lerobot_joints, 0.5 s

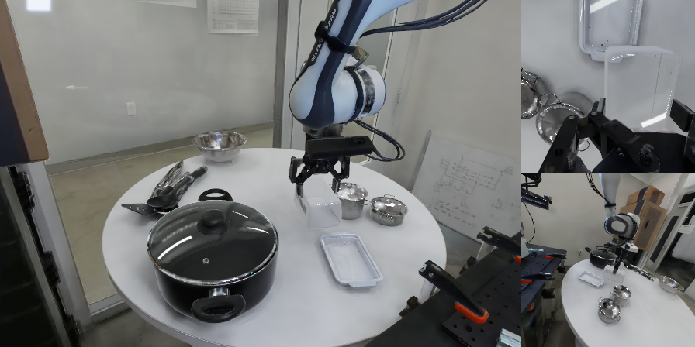R joints 22 32 -16 -129 17 158 18, 525 31 106, -2 -2 -100, 41 91 -3, 78. Camera 33 541 504, 74 -51 -44, -56 -83 2
{"j1.pos": 21.7, "j2.pos": 31.6, "j3.pos": -15.6, "j4.pos": -128.9, "j5.pos": 16.9, "j6.pos": 157.5, "j7.pos": 17.7, "grip.pos": 96}

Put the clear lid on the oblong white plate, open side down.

{"j1.pos": 23.9, "j2.pos": 21.2, "j3.pos": -12.9, "j4.pos": -147.6, "j5.pos": 20.5, "j6.pos": 168.4, "j7.pos": 20.0, "grip.pos": 47}
